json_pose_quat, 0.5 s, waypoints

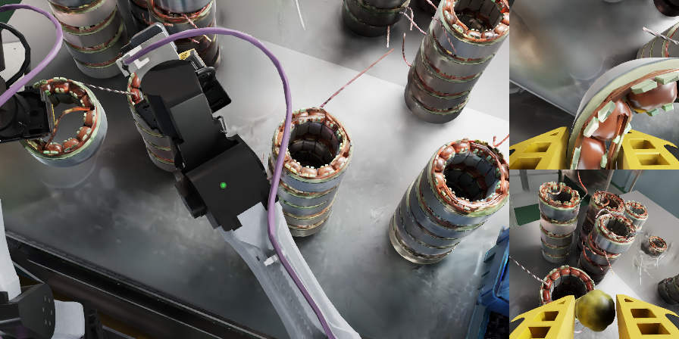R 349 181 403, 72 56 -41, 69 -66 30, 25. L 239 366 319, 30 19 -93, 51 -86 -1, 29. Camera -14 -78 1100, 36 14 -92, 37 -93 0
{"right": {"position": [0.349, 0.181, 0.403], "rotation": [0.089, -0.738, -0.403, -0.534], "gripper": 0.025}, "left": {"position": [0.239, 0.366, 0.319], "rotation": [0.052, -0.949, -0.259, -0.174], "gripper": 0.029}}

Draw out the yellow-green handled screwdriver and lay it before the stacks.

{"right": {"position": [0.332, 0.170, 0.464], "rotation": [0.110, -0.690, -0.369, -0.613], "gripper": 0.000}, "left": {"position": [0.238, 0.366, 0.319], "rotation": [0.053, -0.949, -0.258, -0.175], "gripper": 0.000}}
